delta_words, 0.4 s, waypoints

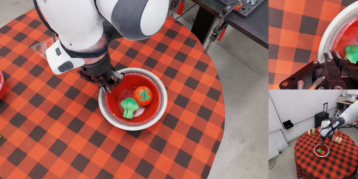R -71 519 266, 14 99 -6, 94 -15 -31, 7. Camera 599, 1 89 45, 100 -1 0

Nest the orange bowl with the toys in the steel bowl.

R right 1 down 2 away 3 tipaway 0 open 15
